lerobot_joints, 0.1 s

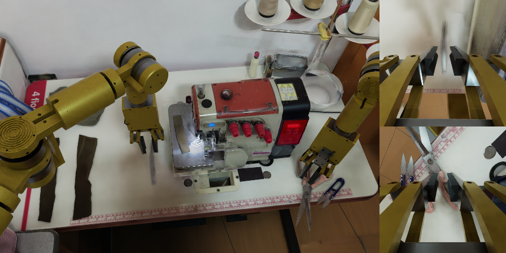R joints -28 40 20 -91 82 88 -82, 355 -337 35, -13 12 -98, 70 72 0, 17. L joints 6 98 7 -31 -95 85 -54, 482 117 66, -6 -1 -100, 0 -100 1, 23. Camera 9 48 986, 50 -5 -86, -11 -99 0
{"right_j1.pos": -28.1, "right_j2.pos": 40.0, "right_j3.pos": 19.6, "right_j4.pos": -91.1, "right_j5.pos": 81.7, "right_j6.pos": 87.7, "right_j7.pos": -82.3, "right_grip.pos": 19, "left_j1.pos": 5.8, "left_j2.pos": 97.8, "left_j3.pos": 6.7, "left_j4.pos": -31.1, "left_j5.pos": -94.7, "left_j6.pos": 84.8, "left_j7.pos": -54.3, "left_grip.pos": 25}

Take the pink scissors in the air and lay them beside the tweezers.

{"right_j1.pos": -28.1, "right_j2.pos": 39.4, "right_j3.pos": 19.1, "right_j4.pos": -92.3, "right_j5.pos": 82.3, "right_j6.pos": 88.0, "right_j7.pos": -88.1, "right_grip.pos": 54, "left_j1.pos": 5.8, "left_j2.pos": 97.8, "left_j3.pos": 6.7, "left_j4.pos": -31.1, "left_j5.pos": -94.7, "left_j6.pos": 84.8, "left_j7.pos": -54.3, "left_grip.pos": 26}
